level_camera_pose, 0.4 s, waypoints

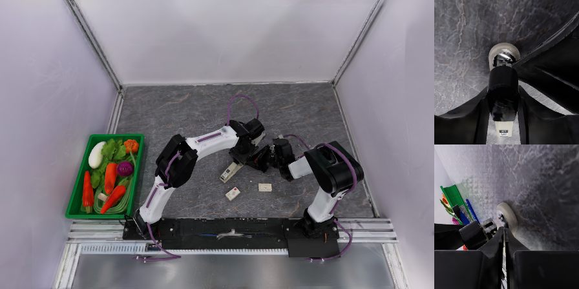R 100 945 450, -66 55 51, 43 83 -35, 0. L 68 927 444, 17 97 17, 72 0 -69, 28. Camera 963, -3 87 49, 100 3 0
R525736362434555551543583465000 L517732361517597517572500431028

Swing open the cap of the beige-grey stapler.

R524740362436559549546581464000 L517732361517597517572500431000
